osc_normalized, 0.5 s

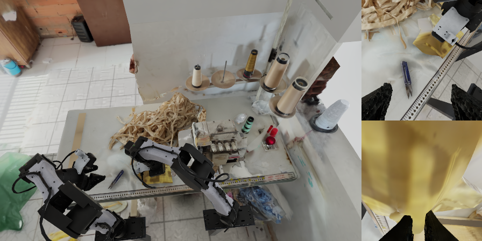R 232 37 47, 1 -28 -96, 100 7 -1, 12. L 199 290 172, 28 -65 -71, -75 -61 25, 70. Camera -111 -36 990, 54 -3 -84, -10 -99 -2

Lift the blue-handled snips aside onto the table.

[-0.002, -0.006, 0.002, 0.000, 0.003, -0.012, -0.60, 0.000, 0.000, 0.000, 0.000, 0.000, 0.000, -0.49]
